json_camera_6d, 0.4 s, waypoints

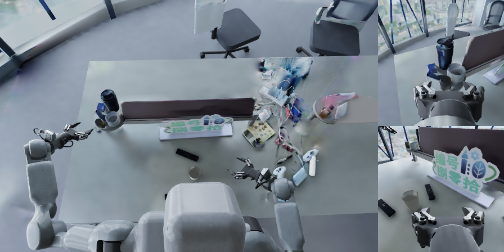R 246 213 1257, -62 -24 75, 66 -67 34, 89. L -565 1 1229, 36 -41 84, 89 41 -19, 88. Camera 1394, 1 -44 -90
{"right": {"position": [0.246, 0.213, 1.257], "rotation": [-0.419, -0.703, -0.575, 0.661, -0.670, 0.338], "gripper": 0.089}, "left": {"position": [-0.565, 0.001, 1.229], "rotation": [0.265, -0.819, -0.509, 0.894, 0.406, -0.187], "gripper": 0.088}}

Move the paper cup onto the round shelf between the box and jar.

{"right": {"position": [0.246, 0.213, 1.258], "rotation": [-0.419, -0.703, -0.575, 0.661, -0.670, 0.337], "gripper": 0.089}, "left": {"position": [-0.452, 0.039, 1.305], "rotation": [0.421, -0.785, -0.454, 0.819, 0.544, -0.182], "gripper": 0.089}}
